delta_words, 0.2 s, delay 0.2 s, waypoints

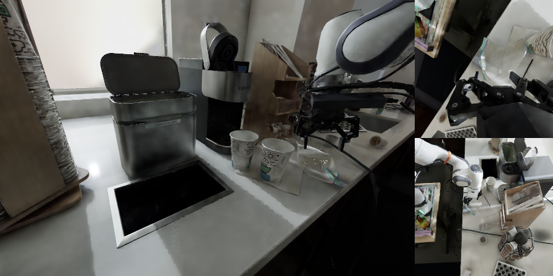R 363 230 450, 14 99 -7, -92 16 36, 88. Camera 320, 2 42 91, 100 -5 0

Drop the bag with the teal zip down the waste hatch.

R right 5 down 20 away 8 tipaway 1 cw 2 tipright 1
